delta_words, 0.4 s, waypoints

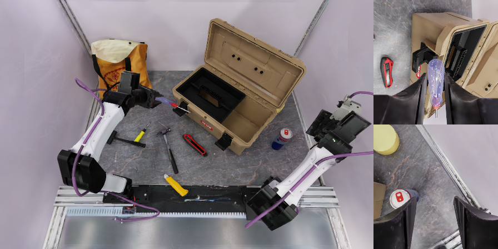R 490 704 358, 43 59 69, 85 1 -53, 56. L -142 716 530, 28 72 63, 35 -69 64, 21. Camera 954, -2 87 49, 100 3 0

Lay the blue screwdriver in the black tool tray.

R open 1 L right 86 up 19 away 59 tipaway 3 cw 4 tipleft 8 close 11
